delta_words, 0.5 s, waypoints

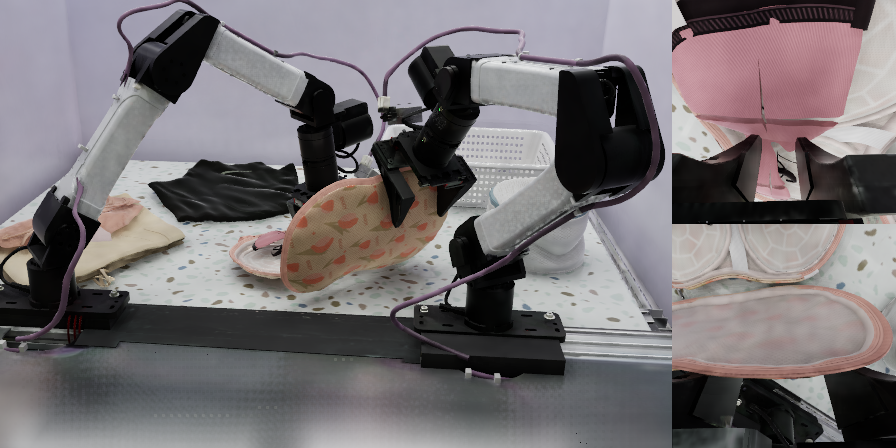R 125 421 1095, -31 82 48, 85 1 53, 82. L -36 525 1225, 13 99 9, 57 0 -82, 34. Camera 547, 0 37 93, 100 -1 0

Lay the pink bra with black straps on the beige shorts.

R right 0 tipaway 0 open 1 L left 1 up 43 tipaway 0 close 5
